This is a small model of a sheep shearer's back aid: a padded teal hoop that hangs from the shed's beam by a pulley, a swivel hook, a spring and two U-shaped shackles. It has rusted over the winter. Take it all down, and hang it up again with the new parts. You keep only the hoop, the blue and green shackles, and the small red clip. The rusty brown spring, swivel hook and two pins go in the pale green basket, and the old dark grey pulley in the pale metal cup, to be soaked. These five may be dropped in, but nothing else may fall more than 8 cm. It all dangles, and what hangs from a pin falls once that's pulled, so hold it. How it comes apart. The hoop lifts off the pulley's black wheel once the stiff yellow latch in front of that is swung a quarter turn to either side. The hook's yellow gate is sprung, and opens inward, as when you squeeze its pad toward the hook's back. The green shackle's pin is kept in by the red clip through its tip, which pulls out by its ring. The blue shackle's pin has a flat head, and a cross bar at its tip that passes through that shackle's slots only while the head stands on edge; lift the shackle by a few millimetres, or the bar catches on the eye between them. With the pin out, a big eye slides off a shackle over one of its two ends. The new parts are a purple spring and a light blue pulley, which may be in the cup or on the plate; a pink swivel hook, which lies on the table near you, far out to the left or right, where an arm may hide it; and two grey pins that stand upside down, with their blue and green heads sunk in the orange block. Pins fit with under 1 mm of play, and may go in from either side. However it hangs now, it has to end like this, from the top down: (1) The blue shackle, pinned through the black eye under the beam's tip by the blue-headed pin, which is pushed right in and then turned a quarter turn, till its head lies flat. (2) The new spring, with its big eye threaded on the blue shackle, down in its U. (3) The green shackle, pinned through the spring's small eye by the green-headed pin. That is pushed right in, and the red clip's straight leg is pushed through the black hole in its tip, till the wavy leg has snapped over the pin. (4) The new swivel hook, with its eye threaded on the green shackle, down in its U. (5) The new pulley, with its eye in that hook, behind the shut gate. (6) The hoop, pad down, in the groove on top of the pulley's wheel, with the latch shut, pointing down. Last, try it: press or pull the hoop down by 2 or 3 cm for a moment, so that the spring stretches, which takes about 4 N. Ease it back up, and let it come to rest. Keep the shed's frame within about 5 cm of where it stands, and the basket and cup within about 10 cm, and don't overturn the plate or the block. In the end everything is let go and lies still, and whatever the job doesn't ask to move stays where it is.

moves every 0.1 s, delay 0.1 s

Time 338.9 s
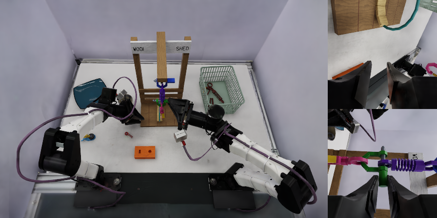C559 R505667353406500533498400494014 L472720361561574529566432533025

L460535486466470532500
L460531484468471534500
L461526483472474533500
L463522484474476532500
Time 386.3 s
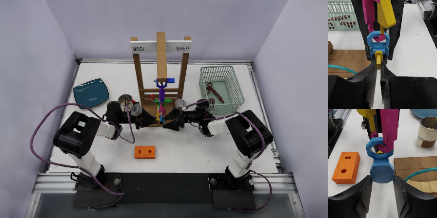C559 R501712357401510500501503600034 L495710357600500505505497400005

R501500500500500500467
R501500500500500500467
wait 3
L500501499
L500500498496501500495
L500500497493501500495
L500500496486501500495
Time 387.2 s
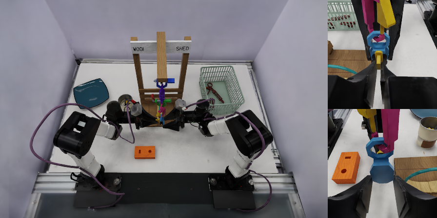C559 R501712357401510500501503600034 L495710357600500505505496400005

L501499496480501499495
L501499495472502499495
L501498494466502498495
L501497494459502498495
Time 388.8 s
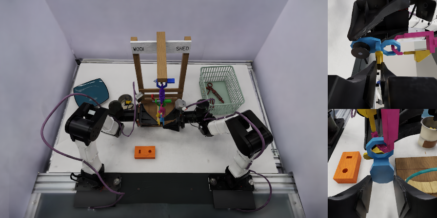C559 R501712357401510499500504600034 L495707353600499504499400497005

L500495499485500498495
L500496499492500499495
L500496499497500499495
L500497499
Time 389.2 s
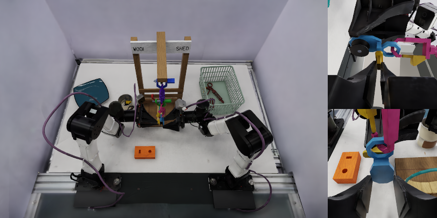C559 R501712357401510499500503600034 L495707353600499504499401510005

L500497499
L501497499
L500498499
L500498499
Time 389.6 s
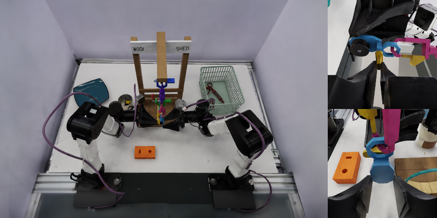C559 R501712357400510499500503600034 L495706353600499504499401511005

L500498500
hold
hold
hold
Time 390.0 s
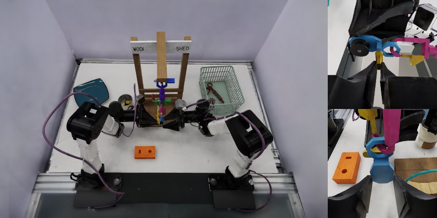C559 R501712357400510500500503600034 L495706353600499504498401511005

hold
R500502499
R500502499 L500499499500500500517
R500502499 L500499499500500500517
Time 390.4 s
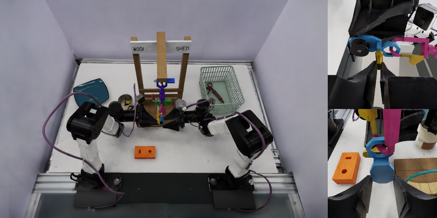C559 R501711357400510500500502600034 L495706353600499504498401510006

R500502499 L499500499500500500516
L499502500
L498503500497500501500
L498504499497501501500
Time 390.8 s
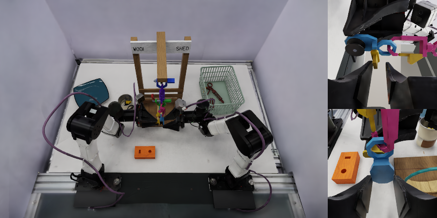C559 R501712357401511501501504600034 L495705353600497504497400507021

L497504499496501502500
L495504499497501502500
L493505499497501503500
L491505498497501503500
L490504497497501504500
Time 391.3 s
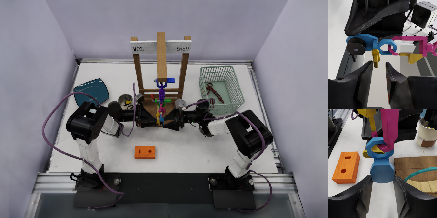C559 R501712357401511501501504600034 L494706353600498504498400509021

L489504496498501504500
L489505496500501504500
L489508496501502504500
L490512498506502505500
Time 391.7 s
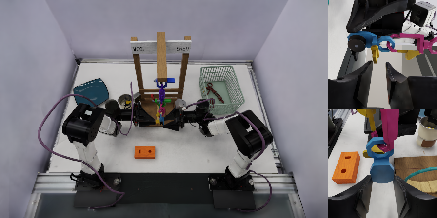C559 R501712357401511501501504600034 L491705354600500505500400506021

L491515499511502505500
L492517504521503506500
L493519508529504506500
L495521514538505506500
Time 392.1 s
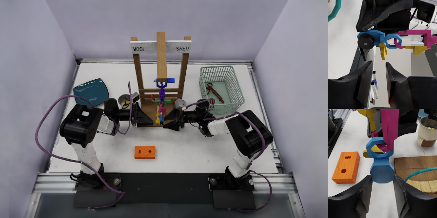C559 R501712357401511501501504600034 L489710355600505505505400492021

L496521518544506506500
L497522520548508506500
L498524521549509506500
L498524520546509505500
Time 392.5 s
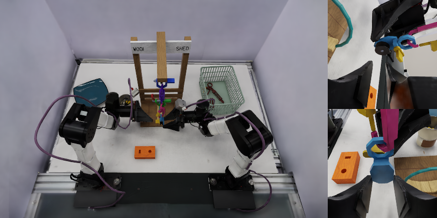C559 R501712357401511501501504600034 L488715362600508504509415449021

L498524518542509505500
L499524514534509504500
L499520512528508504500
L500515507520507502500
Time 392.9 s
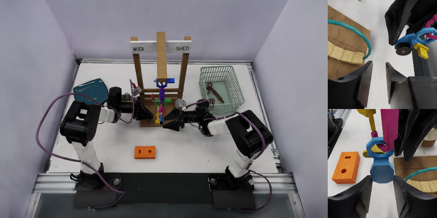C559 R501712357401511501501504600034 L488720369599511503509442419021

L500511503513506502500
L500508500507505501500
L500506498502504500500
L500505497499504500500
